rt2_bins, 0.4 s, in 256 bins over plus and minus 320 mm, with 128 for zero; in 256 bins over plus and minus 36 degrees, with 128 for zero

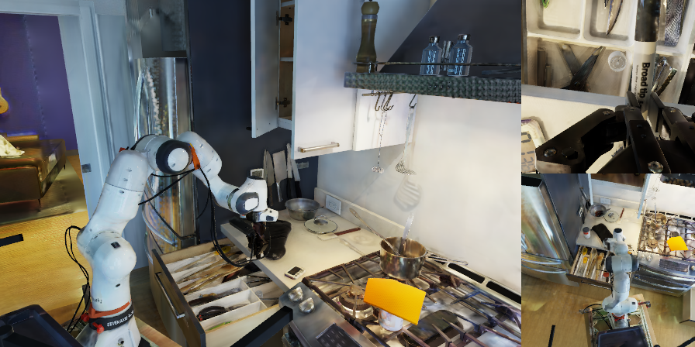R 595 -102 56, 0 -1 -100, 30 95 -1, 15. Camera -476 -932 842, 76 58 -30, 60 -80 0

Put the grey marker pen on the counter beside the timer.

0 141 115 130 128 129 130 255
